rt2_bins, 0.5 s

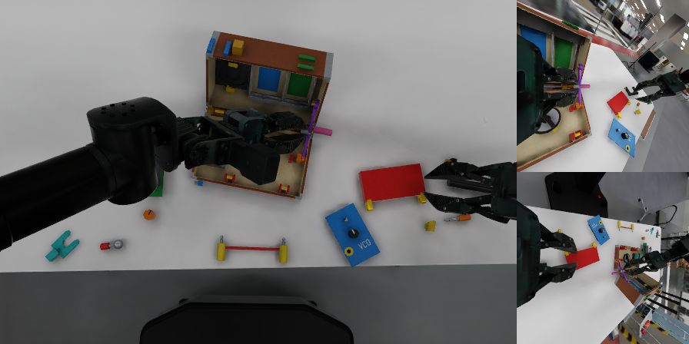R 422 -317 67, 18 65 -74, 98 -18 8, 25. L 519 -88 53, 25 -76 -61, -83 15 -53, 11. Camera 303 -1 843, 17 -1 -98, 2 -100 2

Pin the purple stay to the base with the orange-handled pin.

0 112 90 124 98 137 157 188 128 128 128 128 128 128 255
